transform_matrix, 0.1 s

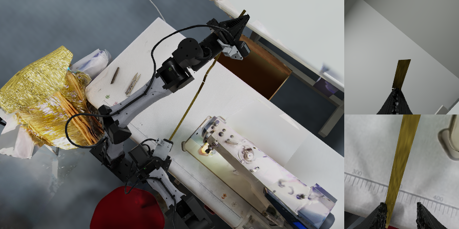R 144 84 33, 51 12 -85, 29 -96 4, 31. L 511 87 579, 92 -22 32, 12 -62 -78, 1. Camera -8 -98 1341, 23 20 -95, 65 -76 0
right matrix: 0.814 0.286 0.506 0.144 0.264 -0.957 0.118 0.084 0.518 0.038 -0.854 0.033; gripper: 0.031
left matrix: -0.374 0.124 0.919 0.511 -0.754 -0.618 -0.224 0.087 0.540 -0.776 0.324 0.579; gripper: 0.001

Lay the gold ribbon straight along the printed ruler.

right matrix: 0.798 0.336 0.500 0.146 0.273 -0.942 0.197 0.094 0.537 -0.021 -0.843 0.034
left matrix: -0.373 0.123 0.919 0.511 -0.753 -0.619 -0.223 0.087 0.541 -0.776 0.324 0.579; gripper: 0.000
